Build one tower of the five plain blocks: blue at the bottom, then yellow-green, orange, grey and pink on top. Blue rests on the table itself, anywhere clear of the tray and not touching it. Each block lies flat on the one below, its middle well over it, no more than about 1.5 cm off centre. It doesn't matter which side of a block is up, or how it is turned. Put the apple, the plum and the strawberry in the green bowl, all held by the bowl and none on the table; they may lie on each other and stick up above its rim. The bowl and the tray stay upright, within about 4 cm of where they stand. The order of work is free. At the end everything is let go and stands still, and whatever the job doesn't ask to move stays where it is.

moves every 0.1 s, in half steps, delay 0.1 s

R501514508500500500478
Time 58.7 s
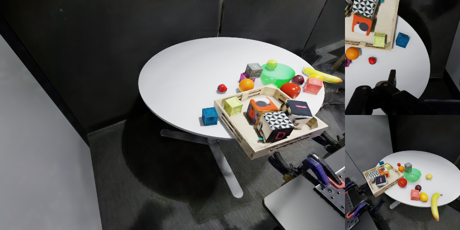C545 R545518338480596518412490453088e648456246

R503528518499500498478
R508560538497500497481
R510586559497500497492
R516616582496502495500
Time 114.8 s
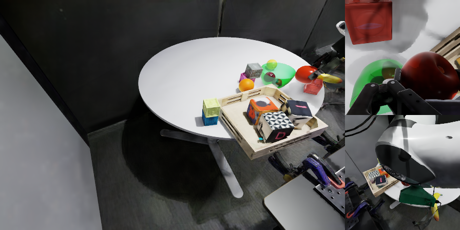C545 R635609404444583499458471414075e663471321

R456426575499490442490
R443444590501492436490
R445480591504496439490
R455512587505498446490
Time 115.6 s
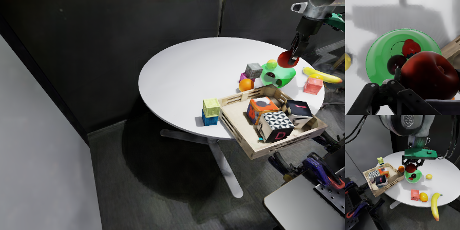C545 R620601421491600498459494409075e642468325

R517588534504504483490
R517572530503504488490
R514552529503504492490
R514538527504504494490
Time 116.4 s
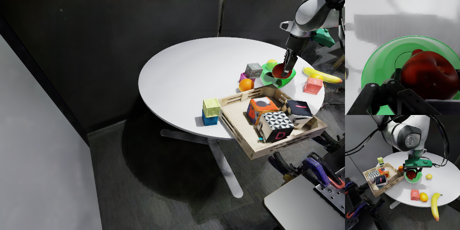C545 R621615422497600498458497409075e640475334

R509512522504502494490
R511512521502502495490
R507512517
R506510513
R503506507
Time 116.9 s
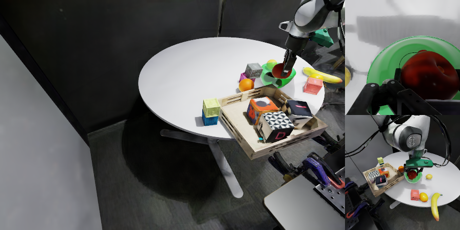C545 R622616424499600499458499409075e640476335

hold
hold
hold
R498498496
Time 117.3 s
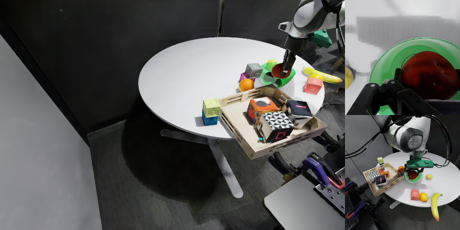C545 R622617426500600500458499409075e640477336

R498498496
R498498496
R498498496
R498498496
R500498496
R500498496
R500498496
R500498496
R500498496
R500498496
R500498496
R500498496
R500498496500500500514
R500496496500500500513
R500496496500500500513
R499496498500500500507
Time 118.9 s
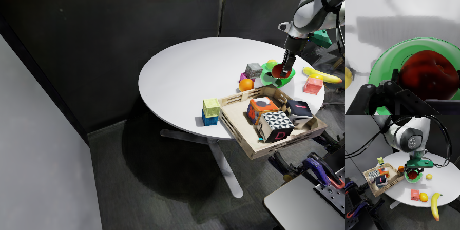C545 R622617425500600499458499409085e640477336

R499496498
R499496498
R499496498
hold
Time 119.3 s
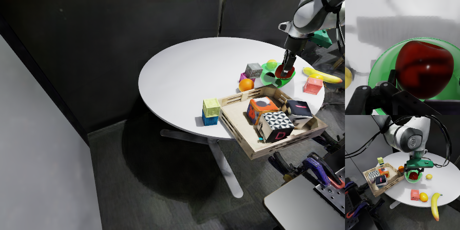C545 R622617425500600499458499409088e640477336

hold
hold
hold
hold
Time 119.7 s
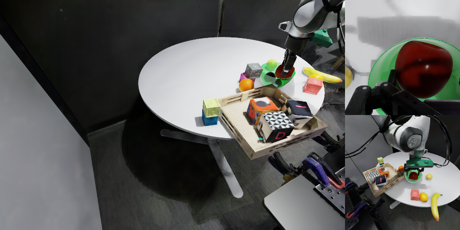C545 R622617425500600500458500409088e639477335

R500484500
R500466500
R511444495500504500500
R523430488500506500500
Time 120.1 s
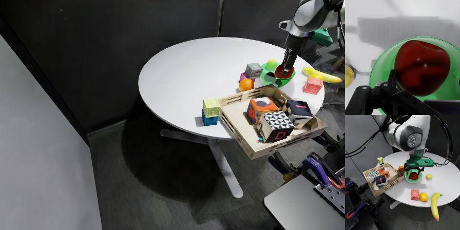C545 R622615425500600500458500409088e639476334

R546432476498530501500
R561442465499554503500
R571460458499576503500
R577474456499590503500
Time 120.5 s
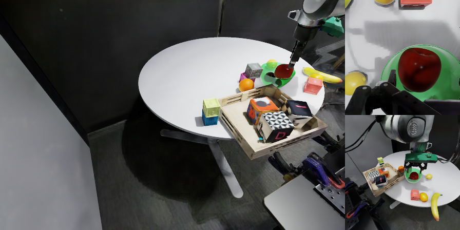C545 R628606424501600500444501417088e640471329

R573486458499596503500
R567490465499598503500
R563496469501600502500
R558500473503600501500
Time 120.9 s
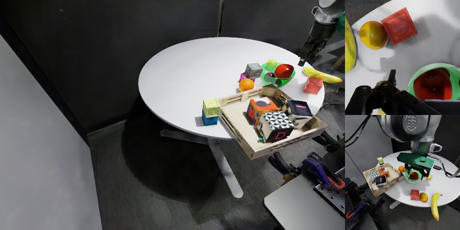C545 R640603418501600499412500452088e641467324

R554506475503596501500
R550510479504592500500
R546516485504582500500
R543522488504574500500
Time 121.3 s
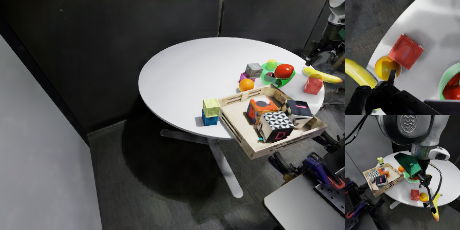C545 R649604413500600498400500498088e641465322

R534530492505566502500
R529536496504560500500
R520544502504554500500
R514554507504548500500
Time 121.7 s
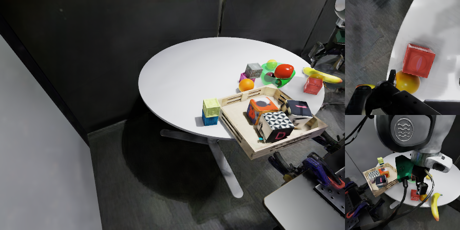C545 R654607409500600498405501531088e641465322

R507554512504536500500
R506552515504526500500
R505540517504516500500
R506528519504508500500
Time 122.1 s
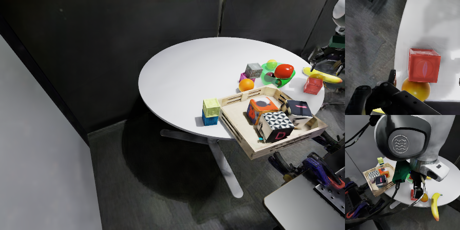C545 R655612408499600498412500547088e641467324

R506520519
R506514519
R506514519
R505514517
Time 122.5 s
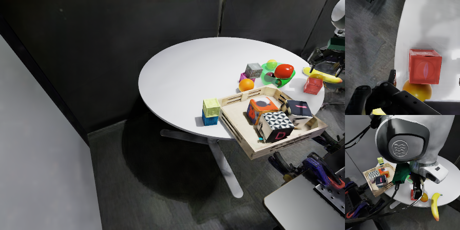C545 R655613408499600499413500549088e641468325

R504514515
R504512514
R503508512
R501504508
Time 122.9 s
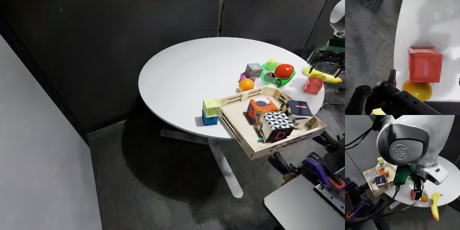C545 R655615410500600500413500550088e640469326

R502500504
hold
R499496498
R498496496
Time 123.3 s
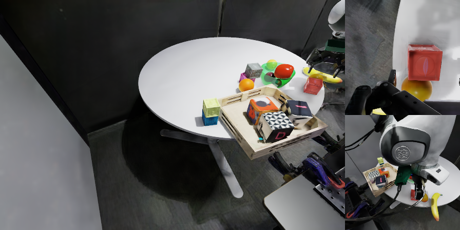C545 R656616411500600500413499550088e640469328

R498496496
R498496496
R498496496
R498496496
